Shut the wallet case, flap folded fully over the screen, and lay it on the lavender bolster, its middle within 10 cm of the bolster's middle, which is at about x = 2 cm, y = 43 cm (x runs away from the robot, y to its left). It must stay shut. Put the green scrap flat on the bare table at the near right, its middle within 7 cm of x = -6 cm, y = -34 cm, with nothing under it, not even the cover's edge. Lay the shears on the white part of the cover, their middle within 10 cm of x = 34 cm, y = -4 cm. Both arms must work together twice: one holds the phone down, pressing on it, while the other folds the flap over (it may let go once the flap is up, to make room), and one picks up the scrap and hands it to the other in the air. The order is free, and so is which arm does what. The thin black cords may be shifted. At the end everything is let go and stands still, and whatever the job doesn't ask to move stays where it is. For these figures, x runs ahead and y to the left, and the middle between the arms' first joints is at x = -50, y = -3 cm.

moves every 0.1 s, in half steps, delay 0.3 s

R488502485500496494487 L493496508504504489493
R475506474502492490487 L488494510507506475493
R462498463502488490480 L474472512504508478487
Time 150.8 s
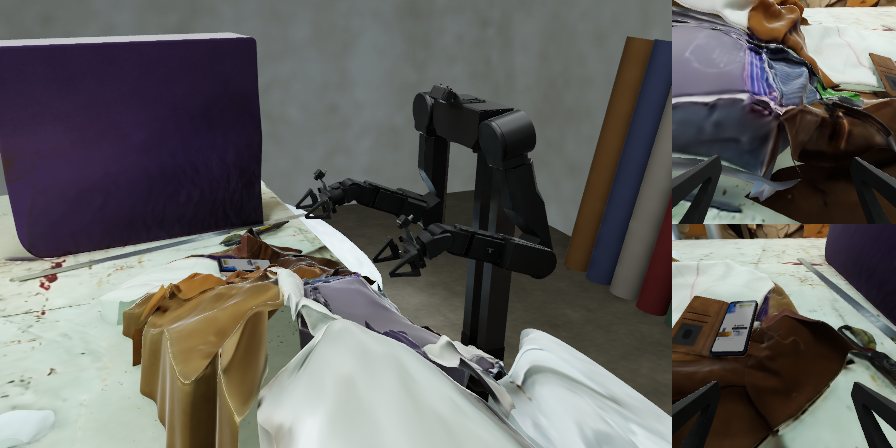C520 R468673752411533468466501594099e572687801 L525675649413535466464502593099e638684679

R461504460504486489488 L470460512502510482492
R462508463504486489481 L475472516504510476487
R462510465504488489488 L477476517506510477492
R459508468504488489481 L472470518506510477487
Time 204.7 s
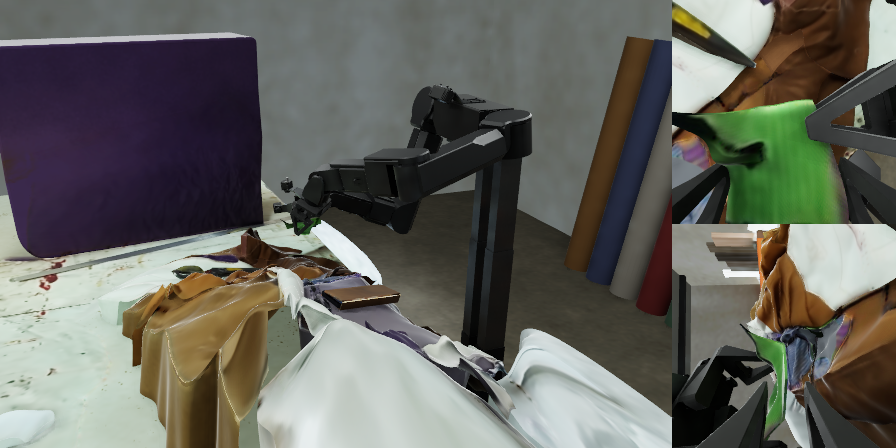C520 R468665703478513403504599513014e545683781 L473666697469591528543487589080e542599632

hold
hold
hold
hold
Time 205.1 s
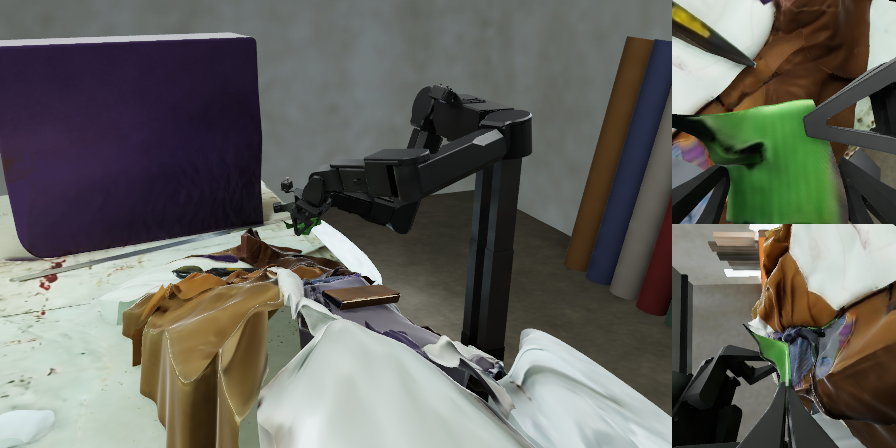C520 R468665703478513403504599512000e545683781 L473666697469591528543487589080e542599632

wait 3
L500498500500502500521
L500500500500502500521
L499500497500498500515
R502496501 L499500497
R502494501 L501500498
R502494501
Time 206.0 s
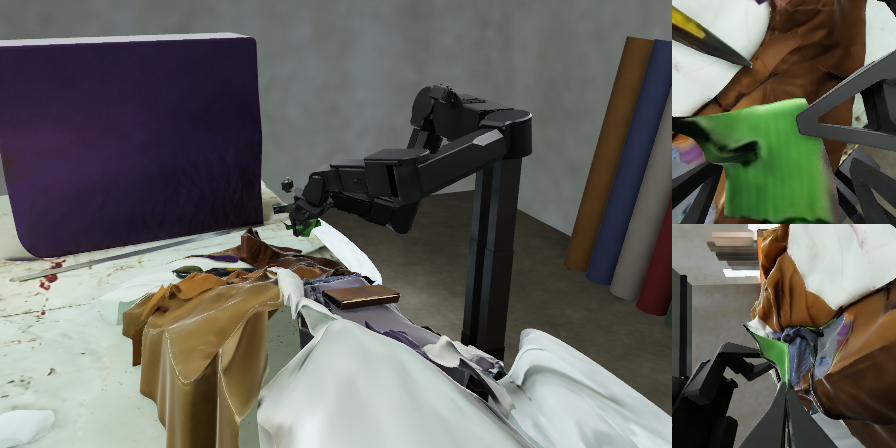C520 R468666703479513403504599513000e545683781 L473666697470591529544487589099e542599632

hold
L511470487
L522440474
R502506546506506496500 L531430443
R506518589512514490500 L533430416
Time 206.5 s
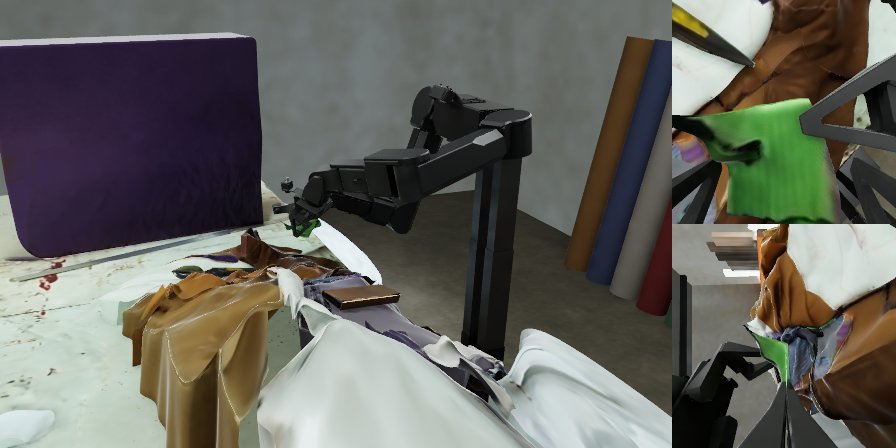C520 R468666703479513403505599513000e545683782 L474666698470591528544487589099e543598631

R506522624518518492500 L539456406
R505528632519520490500e533506584 L539472412
R506522624516518491500 L527480438
R507518620516516491500 L516480455
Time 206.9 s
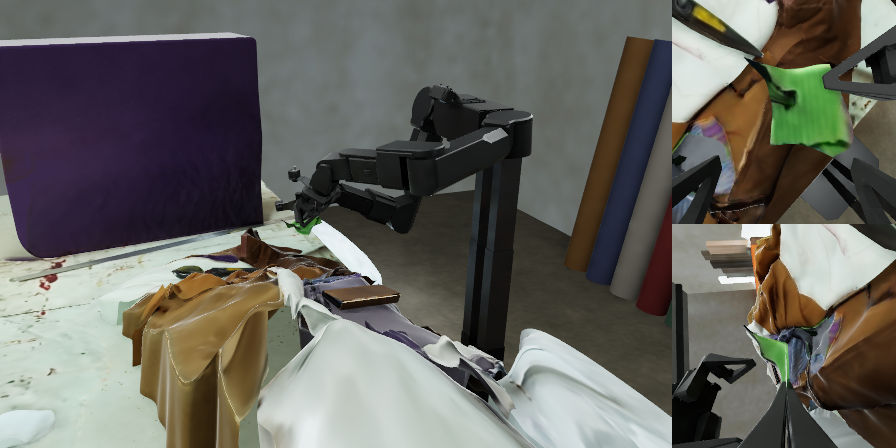C520 R469668715473521406512598519000e547683788 L481655685470591528544487589099e551593623

R508524624517516489500 L508486477
R505526627516518491500 L503490486
R498534627516516491500 L500494489
R495538618514514490500 L500494489
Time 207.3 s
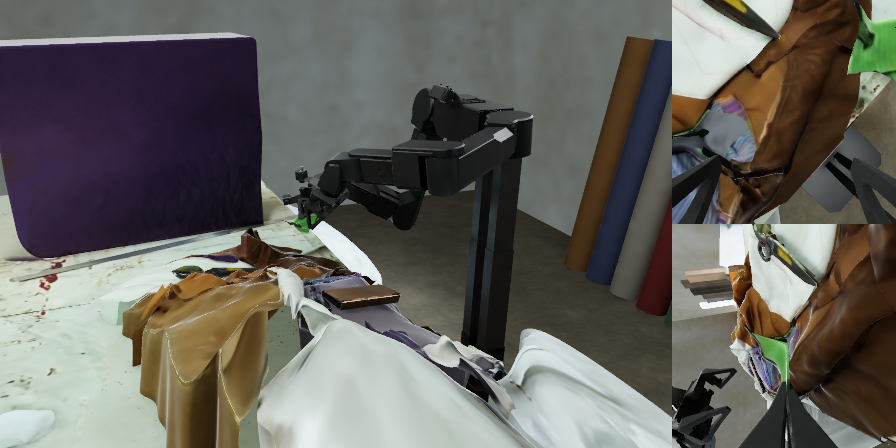C520 R469672737465534413522594528000e552684802 L485653678470591529544487589099e559591617

R484544607512510491500 L500494489
R479552599507508492500 L500494489
R470570593505506491500e509490533 L499494491
R466578592503504492500e504490529 L500496494
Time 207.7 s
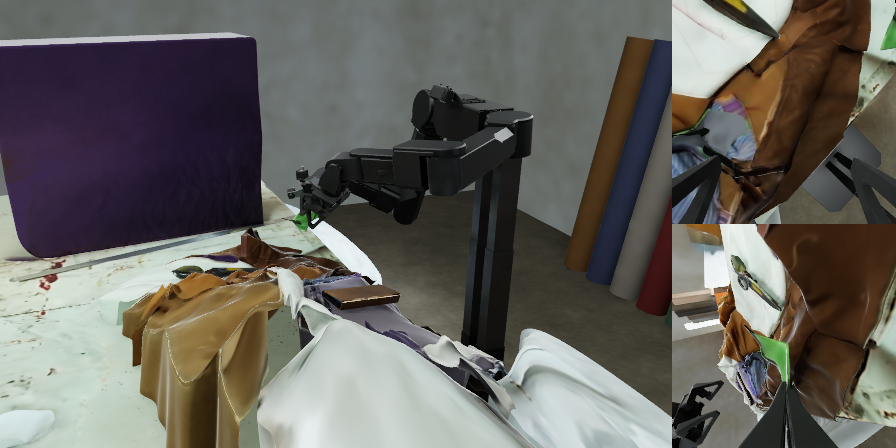C520 R468677759459543419528590534000e556682814 L485653678470591529544487589099e559591617

R458586591501506492500
R454586596502506490500
R472574564501504492500
R485556531500504494500
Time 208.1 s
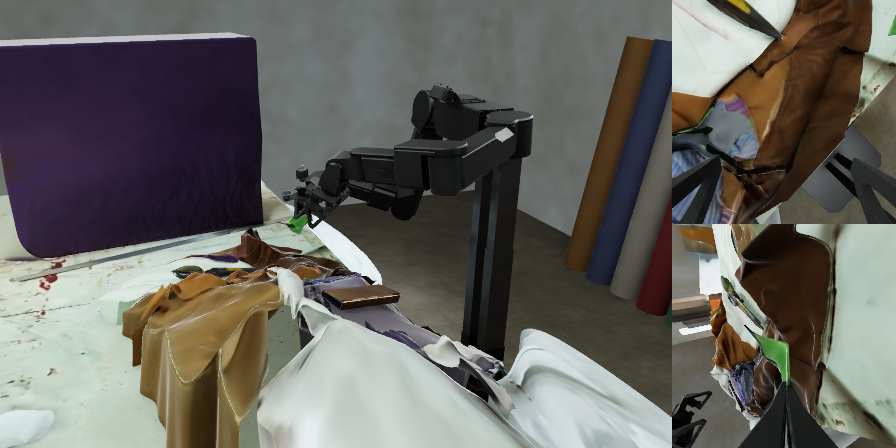C520 R461688774458544421528589535000e556679820 L485652676470591528543487589099e560590616

R498538506
R500532500
R501520498
R501512498
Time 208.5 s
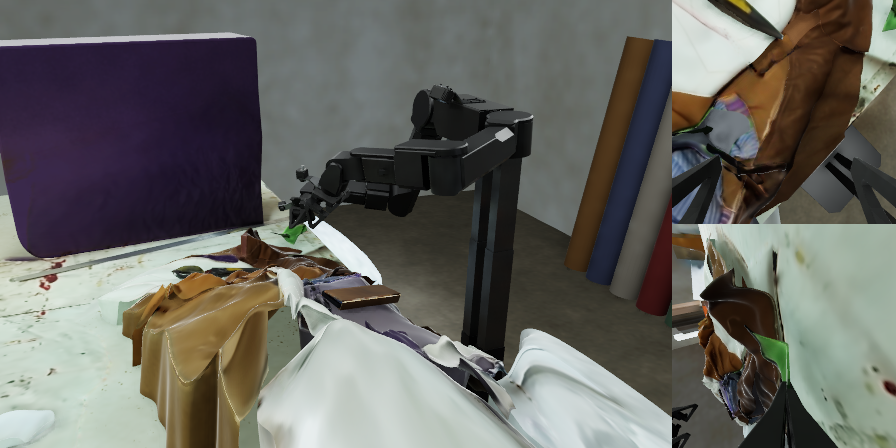C520 R457699782459547422532588536000e555678823 L485652676470591528543487589099e560590616

R499506496
R499506496
R499504496
R499504496
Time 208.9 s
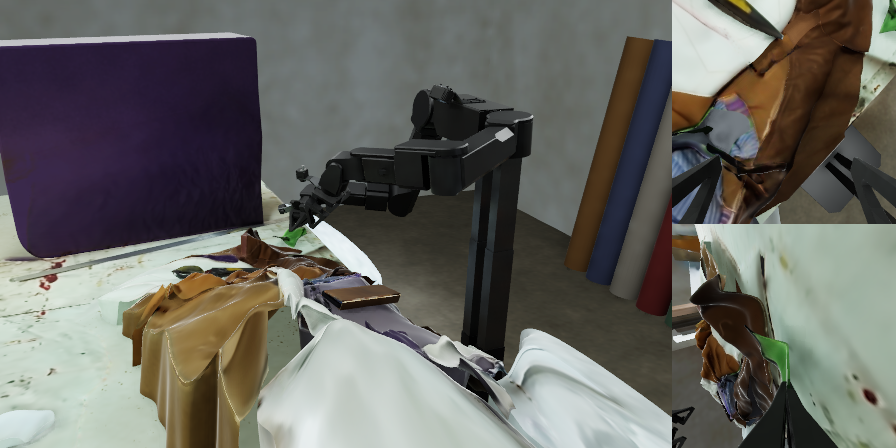C520 R457701783459547422532588536000e555678823 L485652676470591528543487589099e560590616

R500502494
R499502496
R502502494
R501502496
R501502496
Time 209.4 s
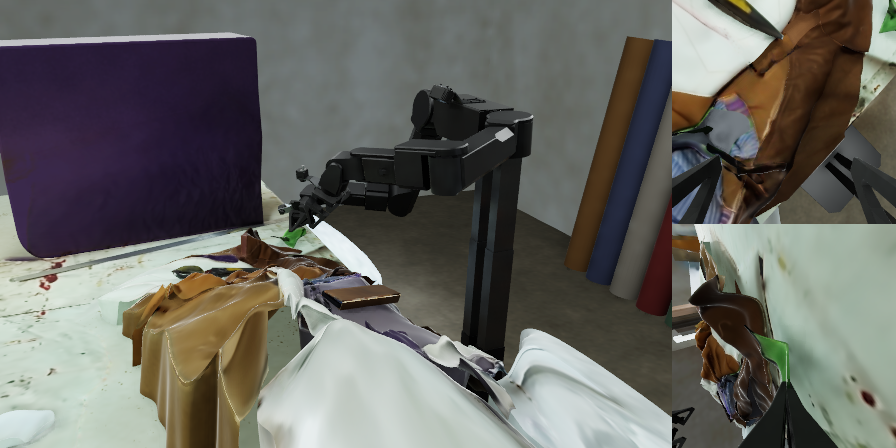C520 R457701782459547422532588536000e555678823 L485652676470591528543487589099e560590616

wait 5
R500500500500500500526
R502500501500500500526
R500500500500500500519
hold
hold
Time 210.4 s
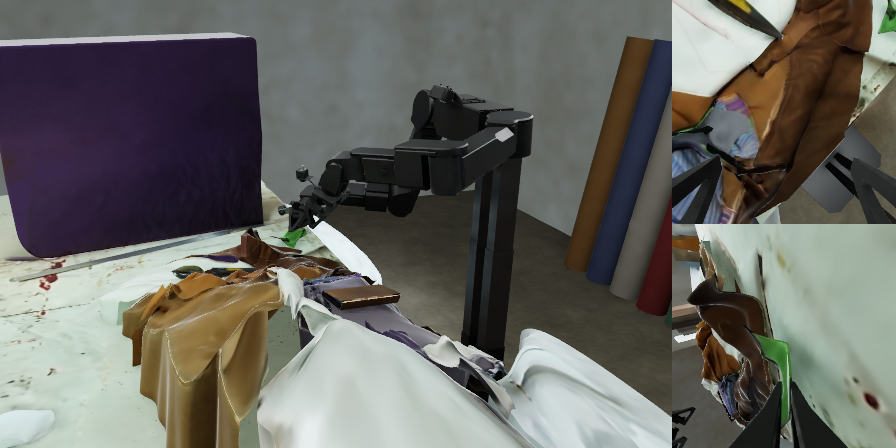C520 R457701782459547422533588535022e555678822 L485652676470591528543487589099e560590616

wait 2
R510498519
R519498537
R525498554
R532500565
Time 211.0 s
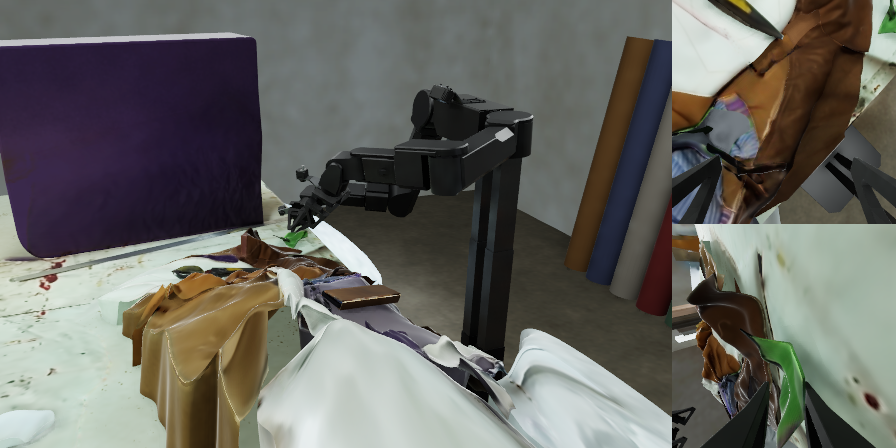C520 R457701782459546421532588535025e556678823 L485652676470591528543487589099e560590616

R523466560506502502507
R514436548505500504507
R508420535504500506512e507472551
R505422532506500507509e503468555
